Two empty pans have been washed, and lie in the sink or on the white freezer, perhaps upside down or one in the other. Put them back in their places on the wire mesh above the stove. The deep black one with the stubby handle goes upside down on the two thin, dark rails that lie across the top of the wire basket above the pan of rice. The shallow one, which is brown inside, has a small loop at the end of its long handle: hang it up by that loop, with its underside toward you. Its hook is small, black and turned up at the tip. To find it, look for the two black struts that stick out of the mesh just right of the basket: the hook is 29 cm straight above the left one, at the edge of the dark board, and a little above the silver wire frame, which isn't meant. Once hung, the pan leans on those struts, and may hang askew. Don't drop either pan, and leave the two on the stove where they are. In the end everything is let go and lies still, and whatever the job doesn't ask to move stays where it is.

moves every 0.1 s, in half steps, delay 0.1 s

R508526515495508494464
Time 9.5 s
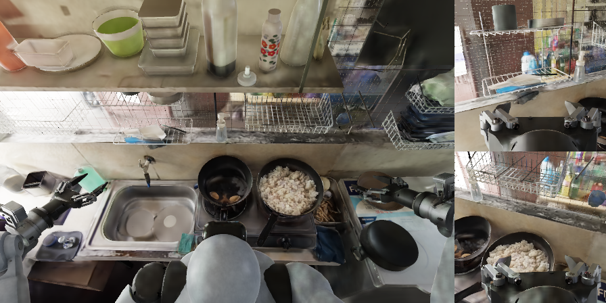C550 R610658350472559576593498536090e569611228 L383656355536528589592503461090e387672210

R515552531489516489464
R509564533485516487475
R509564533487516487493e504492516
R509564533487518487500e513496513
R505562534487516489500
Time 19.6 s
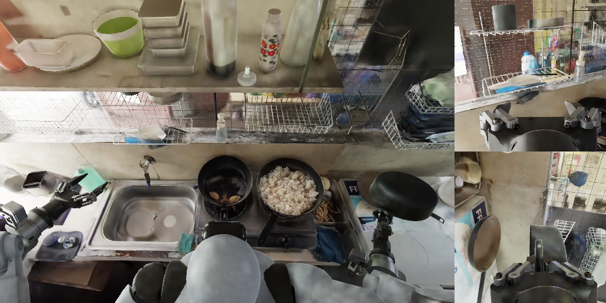C550 R644695341543510590486403518011e581608244 L383656355536528589592503461090e387672210

R445406491515472486490
R443408490517474486490e440502448
R437408488519472486490e448512443
R437406488521474488490
R439408488521474486490
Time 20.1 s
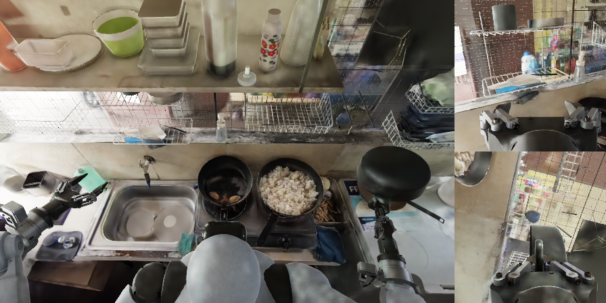C550 R625670339516492598471404496011e566607234 L383656355536528589592503461090e387672210

R433410497519470488490
R432410505517470490490e474534438
R430418525515470490490e490538441
R428422541513470493490
R439448550506474497490
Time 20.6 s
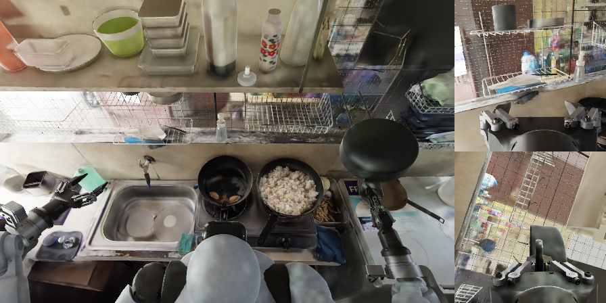C550 R604647345484477596466410473011e561613224 L383656355536528589592503461090e387672210

R453464551502480502490e533514491
R459472550500482504490e539516490
R471476531504488502490
R474482537500492504490
R467484550497490506490
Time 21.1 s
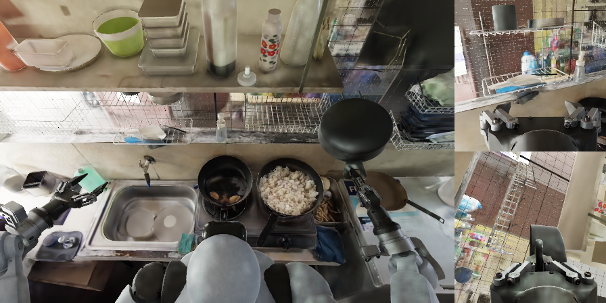C550 R594640356472476593471410468011e566613224 L383656355536528589592503461090e387672210

R453486557495488507490e524494516
R472492539494492505490e522506500
R470492537495494507490
R467490550493498511490
R456496559489496511490e506488521
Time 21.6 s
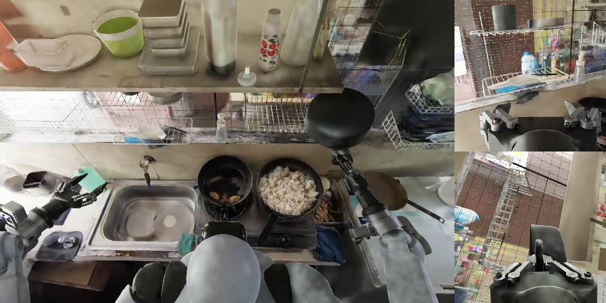C550 R586638367468479592478407471011e568611228 L383656355536528589592503461090e387672210

R468502539491496507490e518504502
R468496537493498509490
R465490550491500513490
R454500559487498511490e514492523
R468504541491498507490e534510501
